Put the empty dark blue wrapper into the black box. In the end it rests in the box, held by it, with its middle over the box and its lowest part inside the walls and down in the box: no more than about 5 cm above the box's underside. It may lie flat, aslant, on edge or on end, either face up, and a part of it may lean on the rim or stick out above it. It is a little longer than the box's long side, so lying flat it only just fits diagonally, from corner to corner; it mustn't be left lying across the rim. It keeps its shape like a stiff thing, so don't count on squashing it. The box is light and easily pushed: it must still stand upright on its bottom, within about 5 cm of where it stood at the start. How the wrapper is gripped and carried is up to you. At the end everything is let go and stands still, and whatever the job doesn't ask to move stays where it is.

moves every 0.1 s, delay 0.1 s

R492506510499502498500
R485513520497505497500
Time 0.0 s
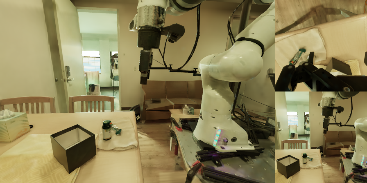C513 R508515350495599510482509402088e629427356

R477519530496507495500
R472523537495508494500
R469524539495508493500
R473517529496505494500
R472516528497505494500
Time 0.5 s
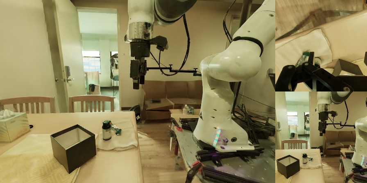C513 R502523360500600505472505404088e618422356

R470516529497505494500
R468517533496506493500
R473514529496505494500
R472516530496505494500
R470518532496505494500
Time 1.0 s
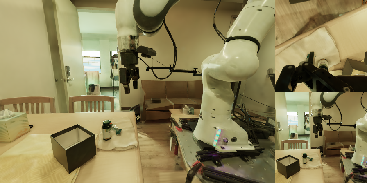C513 R495529369508600500464503407088e600417358

R468520535496506494500
R473516529497504495500
R472518530497505495500
R471519531496505495500
R468521535496506494500
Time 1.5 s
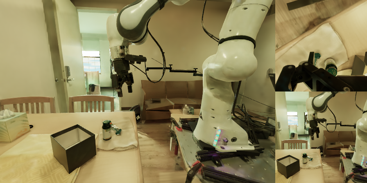C513 R487536379514599494457501410088e583416363

R473517530496505495500
R473519530496505495500
R472520530495505494500
R471521532494506493500
R476516526494505494500
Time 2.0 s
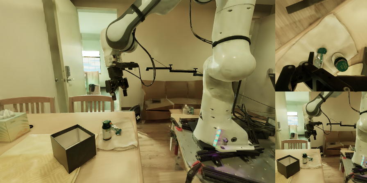C513 R479544390518598490449500414088e567419369

R475517526494506494500
R474519526493506494500
R472520528493507493500
R476516523493506494500
R475519524493506494500
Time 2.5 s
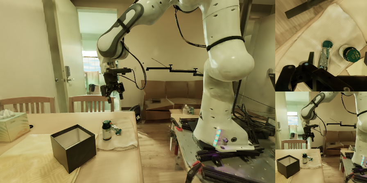C513 R471552400523596484442500419088e553426377

R474521525493506494500
R472523528492507493500
R476518523493506494500
R476521524493506494500
R475524524493507494500
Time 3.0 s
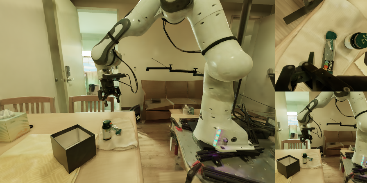C513 R464561409527593477435500424088e540436384

R474525525493508494500
R477521521494507495500
R480521518494506495500
R483519513495506495500
R485517509496506496500
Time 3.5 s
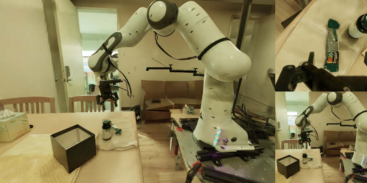C513 R458571417531590469430499428088e530448391

R486514508496506496500
R488510506497505497500
R490507505497505497500
R492505505497505497500
R493504504497505497500
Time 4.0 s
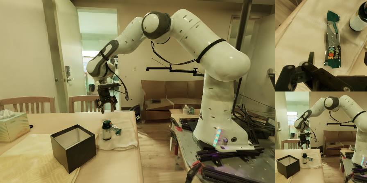C513 R455577420532588466428500431088e526456395

R493503504497504497500
R493504504497504497500
R494501503498504498500
R495499502498503498500
R496497501498503499500
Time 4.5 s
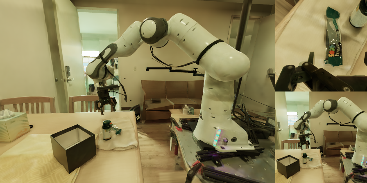C513 R454580421533587464426500433088e524460397

R496495500498503499500
R497494500498503499500
R497494500498503499500
R498496500
R499498500
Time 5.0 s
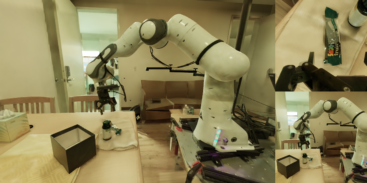C513 R453580421533587463425500434088e523461397

hold
hold
hold
hold
hold
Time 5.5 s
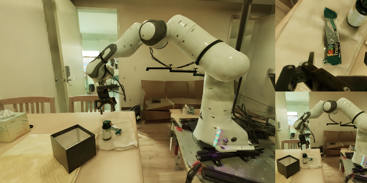C513 R453580421533586461424500435088e523462398

hold
R502514496
R503527493501499500500
R504534491
R504538490
R504535489
R504529490
R504523492
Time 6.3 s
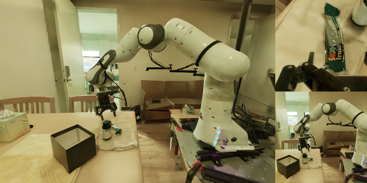C513 R455590419534586461424501435088e521466398

R503518493
R503515494
R502513495
R502512495
R502512495
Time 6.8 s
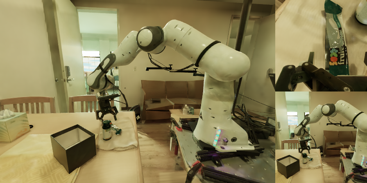C513 R456596417534586461424501435088e520468398

R502512495
R502511495
R501508496
R501506496
R500504497
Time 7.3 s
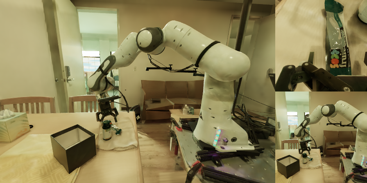C513 R457599416534586461424501435088e520469398

R500503497
R500503497
R500503497
R501502497
R502500498
R502498499
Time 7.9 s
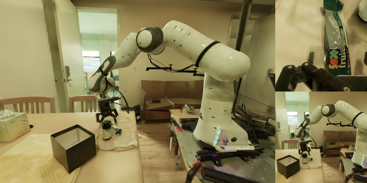C513 R457601416533586462424501435088e520469397

R502496500
R502495500
R501495500
R501497500
hold
